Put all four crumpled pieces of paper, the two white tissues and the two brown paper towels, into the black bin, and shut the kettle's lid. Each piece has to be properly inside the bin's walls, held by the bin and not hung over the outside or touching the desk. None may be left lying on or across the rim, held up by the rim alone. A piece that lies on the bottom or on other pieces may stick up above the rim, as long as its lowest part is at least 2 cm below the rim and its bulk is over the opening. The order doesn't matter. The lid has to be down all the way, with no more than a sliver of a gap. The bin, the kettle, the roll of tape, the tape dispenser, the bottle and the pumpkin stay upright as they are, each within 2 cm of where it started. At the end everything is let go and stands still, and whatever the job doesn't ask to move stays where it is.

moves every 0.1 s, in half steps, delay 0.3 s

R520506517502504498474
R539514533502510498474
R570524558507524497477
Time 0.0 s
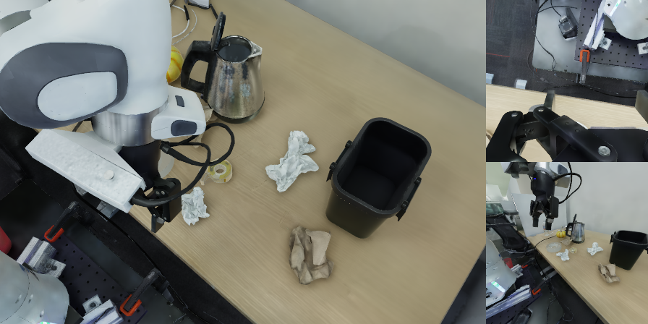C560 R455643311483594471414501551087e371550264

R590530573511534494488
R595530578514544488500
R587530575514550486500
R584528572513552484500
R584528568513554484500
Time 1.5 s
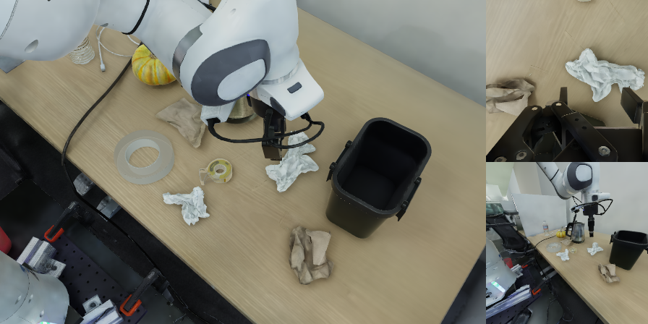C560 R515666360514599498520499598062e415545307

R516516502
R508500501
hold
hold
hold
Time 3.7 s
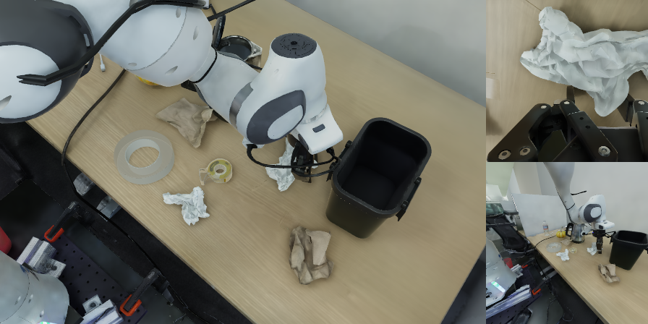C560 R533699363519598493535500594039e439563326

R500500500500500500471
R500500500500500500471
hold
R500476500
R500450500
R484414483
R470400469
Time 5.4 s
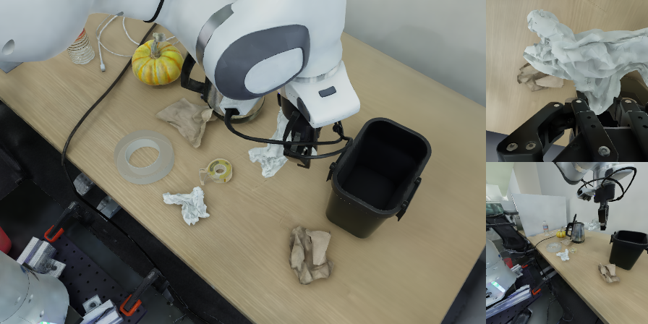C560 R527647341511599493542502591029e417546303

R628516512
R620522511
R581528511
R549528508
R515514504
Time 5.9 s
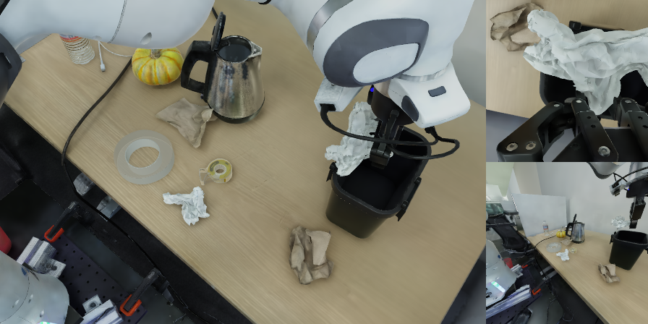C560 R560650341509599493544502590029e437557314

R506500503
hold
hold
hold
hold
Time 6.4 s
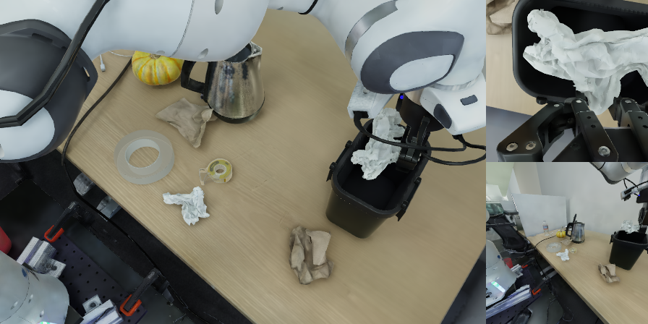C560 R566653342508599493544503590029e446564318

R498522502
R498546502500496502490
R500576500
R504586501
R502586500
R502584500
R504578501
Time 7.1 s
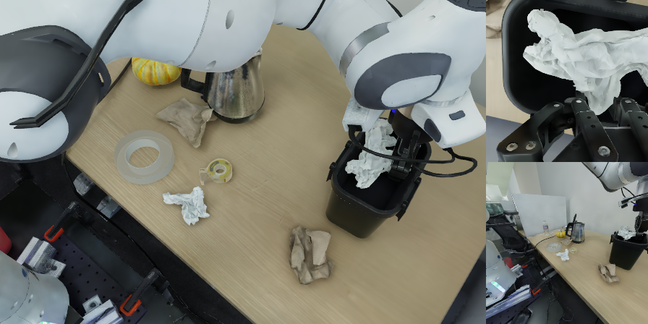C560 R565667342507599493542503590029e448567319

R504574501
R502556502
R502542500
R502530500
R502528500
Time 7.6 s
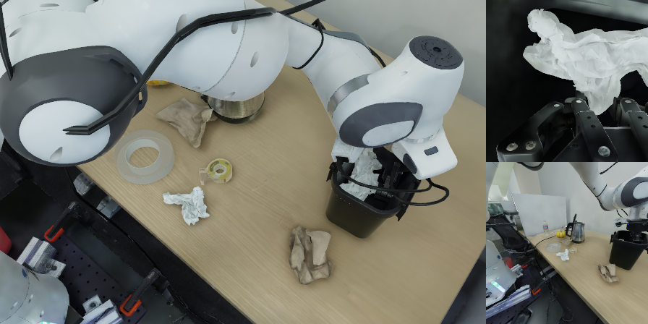C560 R565685343507599493542503590029e452573322

R502516500500500498520
R502504500500500498520
R500498500500500500520
R498500500500500500513
hold
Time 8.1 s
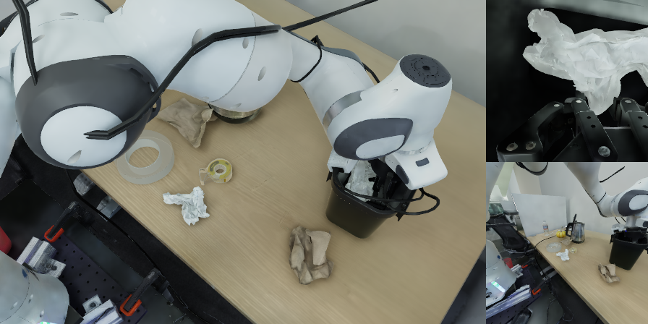C560 R565692343508599493542503591033e454576323

hold
hold
hold
hold
R500474500
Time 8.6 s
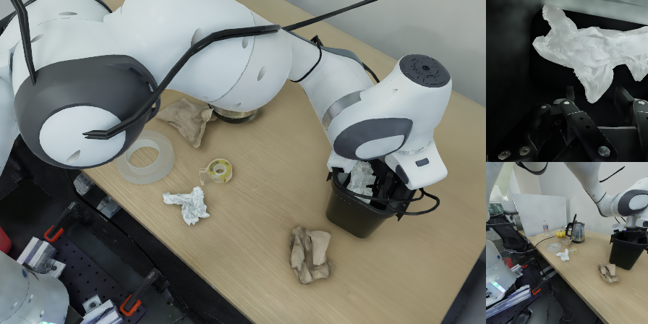C560 R565692343508599493542503591049e454575322

R500448500
R498412500
R498398498
R500394498
R499398496
R484414499
R467426501498496502500
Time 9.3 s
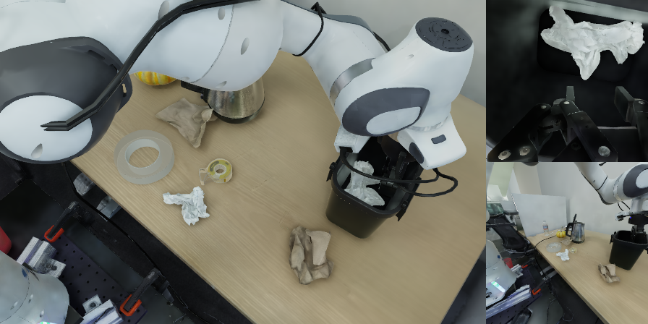C560 R565670343508599494542502591049e448567320

R424452506500486502538
R391470509500478502538
R370492506502470502535
R373502506502464502526
R381516499502460502517
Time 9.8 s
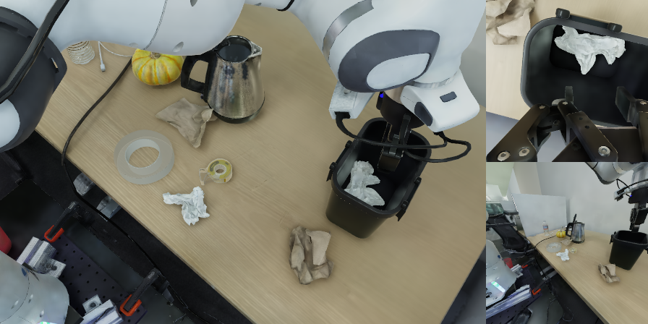C560 R555653344507600495536503593056e438558315

R383522498502458502507
R381526495502456502500
R384526494502454502500
R384528492500456502500
R386530490499458504500
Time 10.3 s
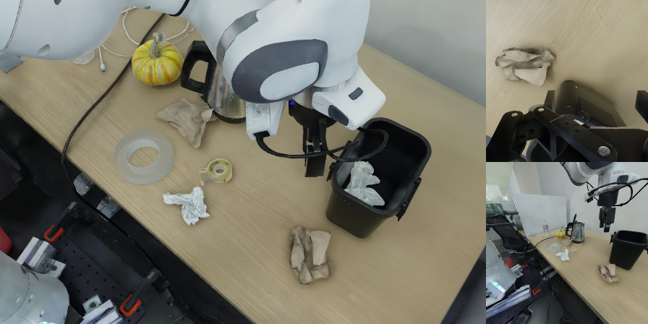C560 R522655346505600499499501600087e416545303

R384532488499460504500
R384534488502462502500
R388538490500468500500
R394542491500474500500
R432540495498484500500
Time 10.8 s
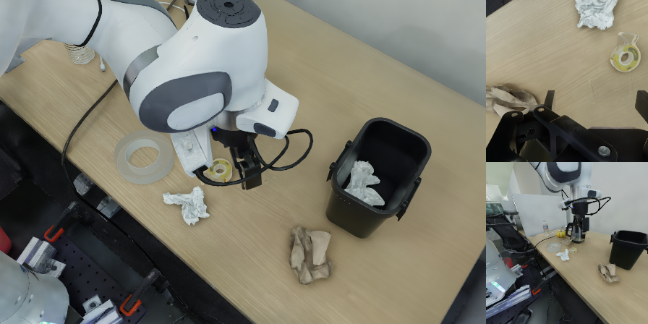C560 R487665343500600500456500590087e398542290

R462536496500494500500
R492518499
R500506500
R504496503
hold
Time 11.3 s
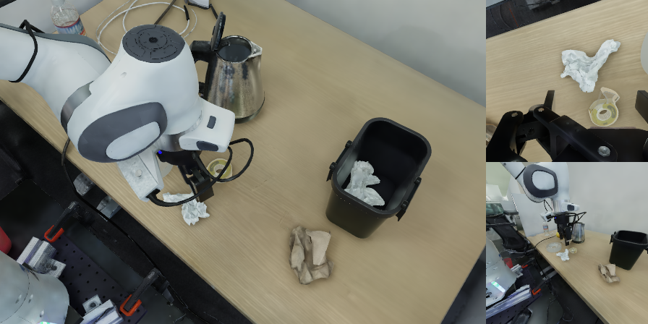C560 R470674342500600500445500584087e390542284

hold
R504524499500502500500
R505552495500506500500
R507586493500508500500
R507598495500510500500
R506578499
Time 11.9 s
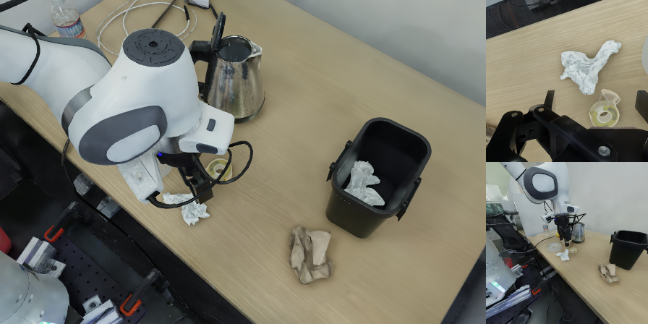C560 R471678342500600500447500585087e394542287

R504556503
R504532503
R504530501
R504520501
R502506502
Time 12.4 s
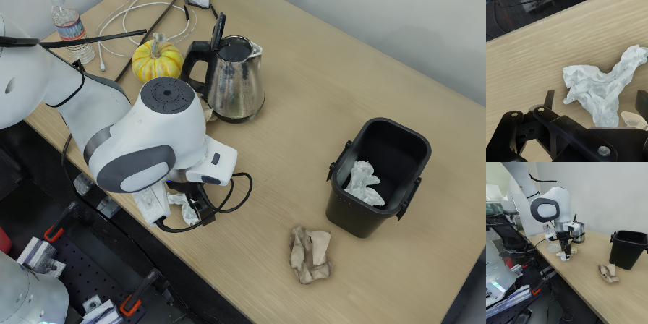C560 R471696341499600500451500587087e408543300

R502496502500500498460
R500496500500500500460
R500498498500498500460
R500498498500498500460
R500498500500500500460
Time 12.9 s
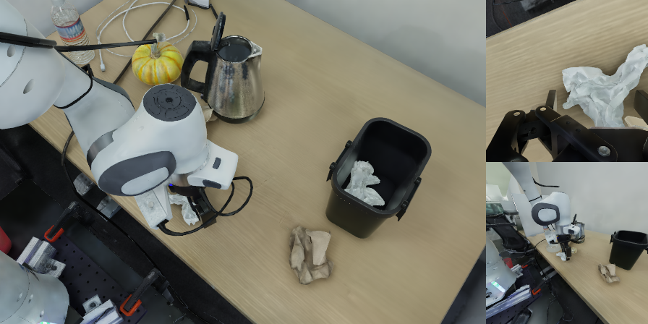C560 R471699341500600500451500587079e411544303

R500500500500500500460
R500500500500500500460
R500500500500500500463
R500500500500500500463
R500476500500500500463
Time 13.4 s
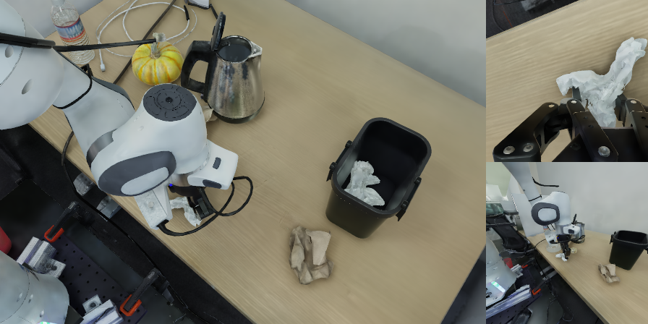C560 R471698341500600500451500587037e410543303

R500450500
R516410499500506500490
R531392497498514500490
R563392498498524500490
R583402503498532500490
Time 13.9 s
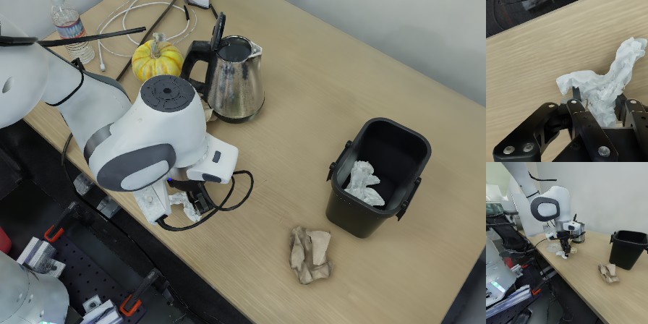C560 R472691341500600501451499587037e406542298

R599416503498538502490
R601420504500542502490
R603428504500544500490
R605432504500546500490
R608442507500548502490
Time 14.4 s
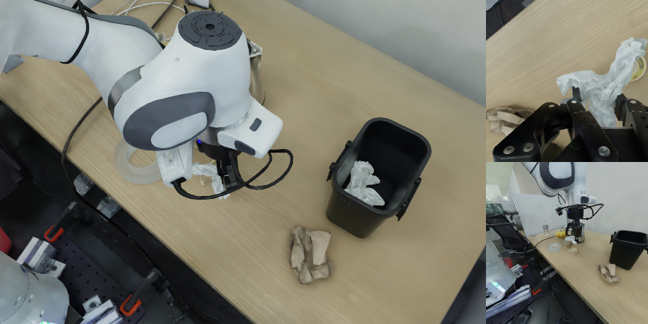C560 R491665341501600500478500597037e399542291

R614448506500548502490
R621462503498548502490
R621470505498546500490
R627484506500542500490
R629494502500540502490
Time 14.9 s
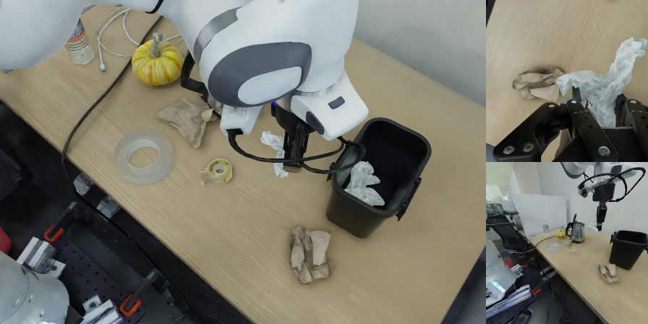C560 R520649341502600500523500597037e413544300

R630512500500534502490
R625522504500528502490
R584530505500518500490
R552530502500508500490
R515514504
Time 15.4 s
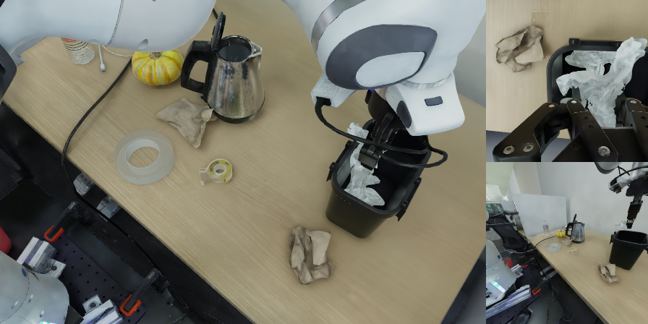C560 R553649341502600499557500583037e436555313

R506502503
R500496502
hold
hold
hold
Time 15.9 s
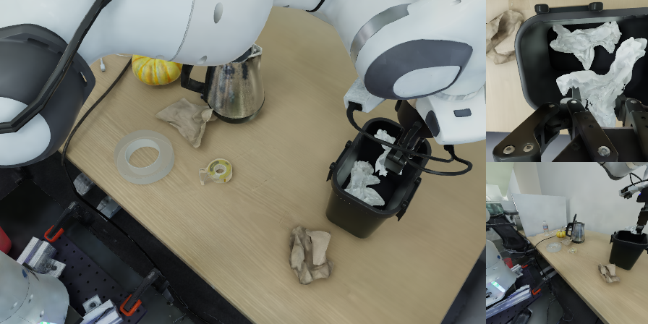C560 R562654341502600498561500579037e446564317

R500526502502502500490
R500552502502506500490
R504584501
R504594503
R504590503
R504586501
R504566501
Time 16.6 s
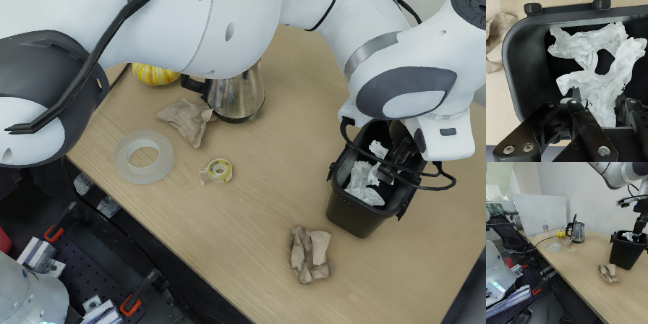C560 R562666342501600499564500577037e448566318

R502550500
R502532502
R502530502
R504520501500500500520
R504508501500500500520
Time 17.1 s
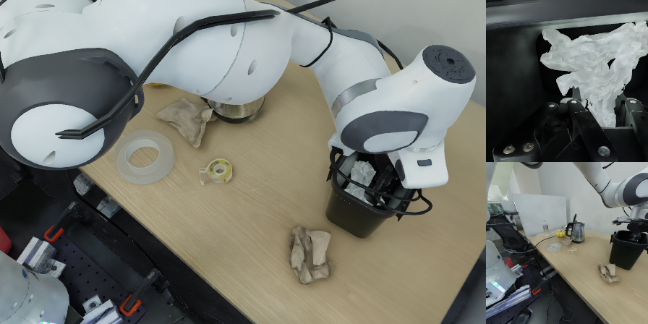C560 R562684342501600499564500577037e452572320

R502496502500500500520
R500498502500500500513
hold
hold
hold
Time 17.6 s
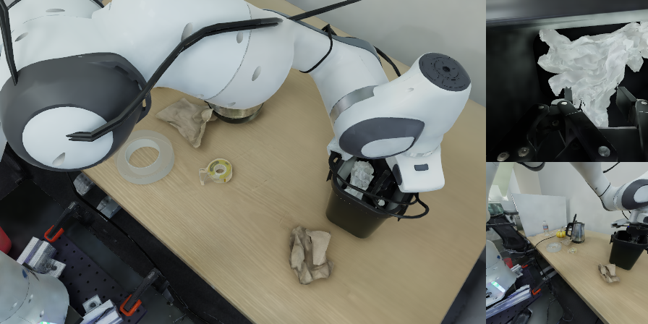C560 R562687342501600499564500577055e453573321

R500472500
R500446500
R498408498
R498394498
R498392500
R496398501
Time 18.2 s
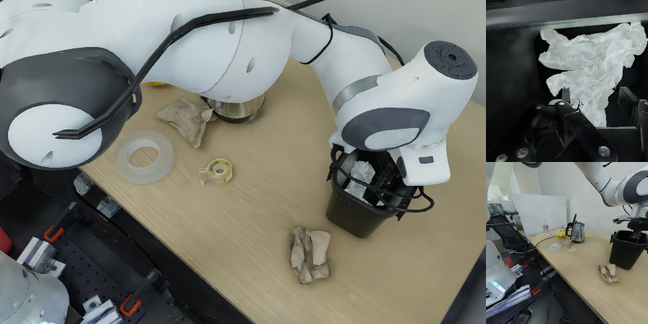C560 R562679342502600499564499577057e451570320

R465424519498484500500
R431442538496470497500
R404470554497456495500
R402482553497446493500
R408500546497440493500
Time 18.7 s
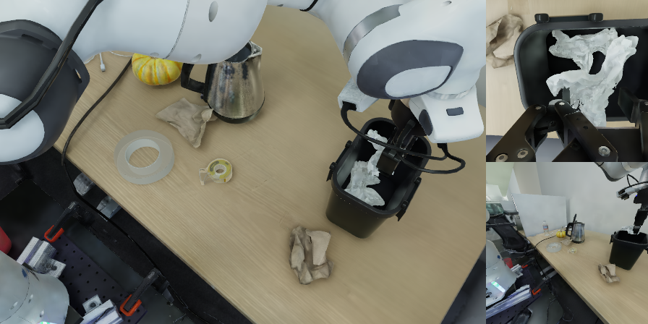C560 R558653345502600499557500582057e442561316

R412506545499436492500
R416512543499434492500
R419516538501432492500
R419520538501432492500
R419522538503432492500
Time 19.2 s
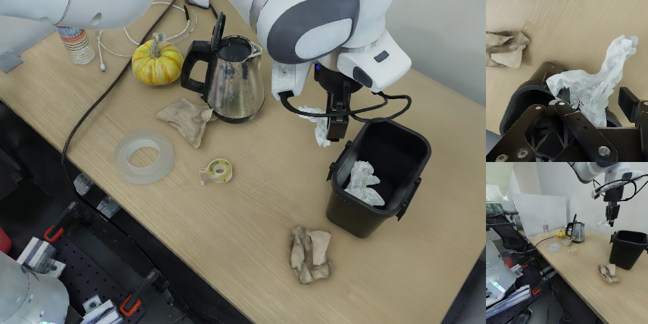C560 R533650360508600499505500600057e424549311

R419524538505432493500
R419524536505432495500
R417526536507434495500
R415528537507434495500
R409532538509436497500
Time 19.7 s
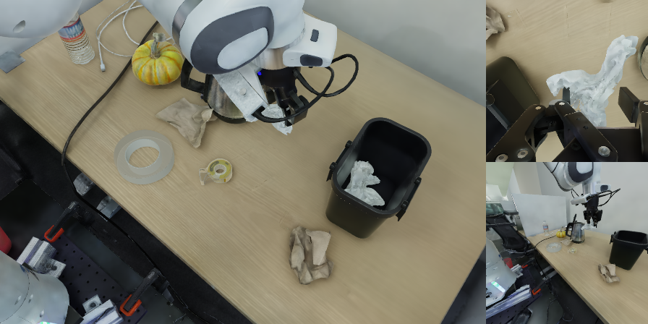C560 R512655370513599508443501582057e412544305

R407534538509440497500
R406536542509446497500
R407542540506452499500
R435542528504470501500
R465538519504486501500
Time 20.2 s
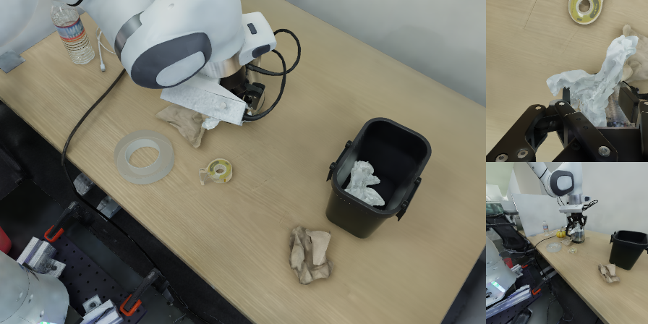C560 R485664382507598521405500530057e405542302

R491522507502494498500
R497508504
hold
hold
hold
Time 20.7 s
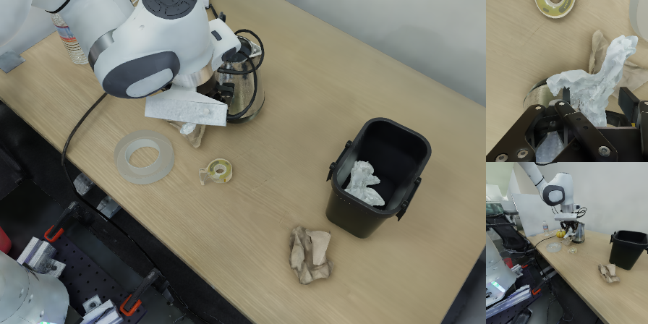C560 R475672386504597524401500515057e404543303

hold
R515492492500504502460
R530486487498508502460
R552476478498518500460
R559472473498526500460
R572468465496540501464
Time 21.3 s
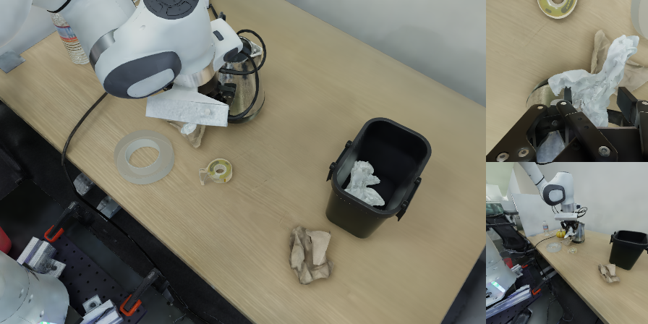C560 R477671385504597524402500517049e404543303

R585462461493552503465
R591460462494560501465
R587466463493564503490
R583470464493566503490
R584468467493568505490
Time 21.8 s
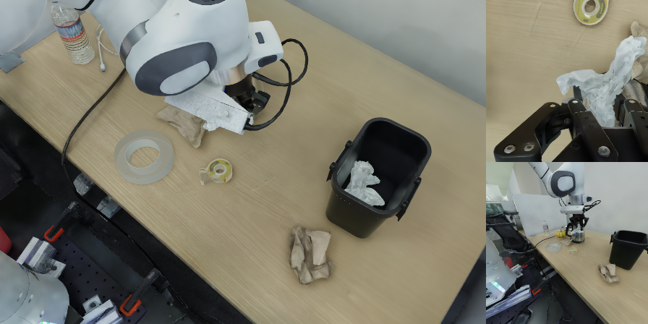C560 R496662376511598519415499552035e406543302

R582468466495570505490
R582470468495570505490
R582472466495568503490
R584474467495568505490
R588476465497566506490
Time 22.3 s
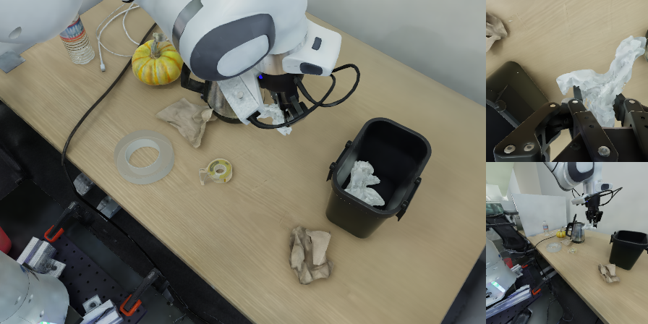C560 R518653366515599507464499593035e413545305

R593476464499566506490
R597482463501564506490
R600486459501560506490
R606500456499548504490
R606514456500538502490
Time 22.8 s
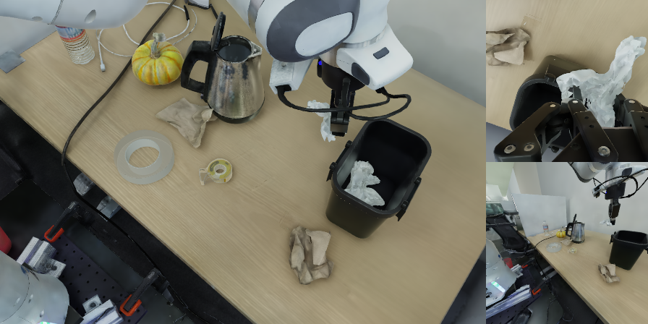C560 R540647356511599498527499596035e426550312

R577528472500520502490
R547532483
R514516500
R504502501
R502498502
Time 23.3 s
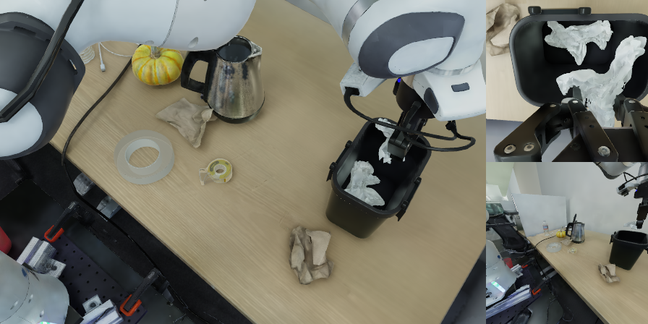C560 R564650345507600494558500582035e444563317

hold
hold
hold
hold
hold
hold
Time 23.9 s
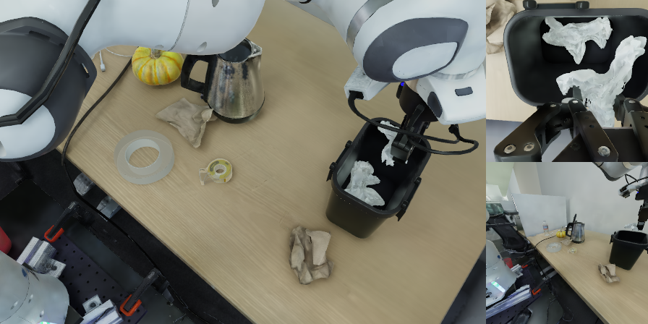C560 R565651345507600495558501582035e446564318

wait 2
R500522500
R500544500
R500574500
R498582500
R498584500
R498582502
R500576502
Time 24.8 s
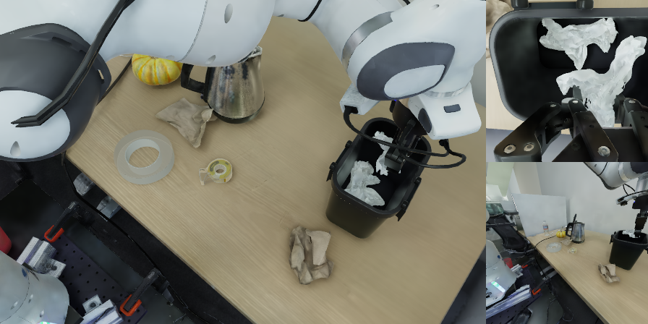C560 R565662345507600494558501582035e447567319

R500570502
R500550500
R498538500
R498526500
R498526500
